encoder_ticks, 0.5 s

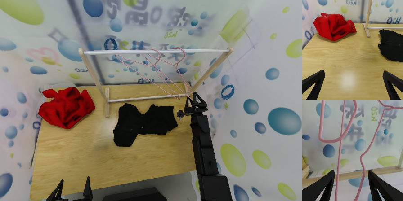R joints -52 19 15 -38 60 -5 -9, 867 -344 245, 100 4 9, -8 -11 99, 58. L joints -3 -5 1 114 6 1 -42, 550 221 134, 93 -2 -36, -1 -100 3, 100. Torso joints 80. Base. Camera 621 -15 794, 39 -18 -90, -12 -98 15
1457,2261,2214,1613,2731,1991,1949,58,2018,1995,2059,3342,2120,2059,1567,100,80,0,0,2048

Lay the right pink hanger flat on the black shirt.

1457,2260,2214,1613,2732,1988,1951,0,2018,1995,2059,3342,2120,2059,1567,99,80,0,0,2048
